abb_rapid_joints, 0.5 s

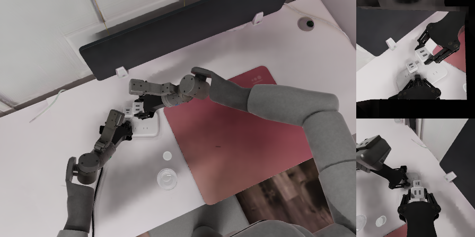R joints 67 21 -99 -59 63 14 23, 541 55 94, 28 69 -67, 93 -37 0, 43. L joints -24 35 44 -79 -29 24 -22, 521 108 41, 54 -58 -62, -73 -68 0, 0. Camera 190 53 1038, 27 -11 -96, -39 -92 0
T_ROB_R: MoveAbsJ [67.5,21.0,-99.5,-58.9,62.8,13.8,22.8], vmax, fine, tool0;
T_ROB_R: g_MoveTo 42.9;
T_ROB_L: MoveAbsJ [-24.4,34.7,44.2,-78.6,-29.3,23.5,-22.2], vmax, fine, tool0;
T_ROB_L: g_MoveTo 0.0;

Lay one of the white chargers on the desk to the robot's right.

T_ROB_R: MoveAbsJ [67.0,34.5,-98.9,-70.1,64.4,13.3,18.4], vmax, fine, tool0;
T_ROB_R: g_MoveTo 0.0;
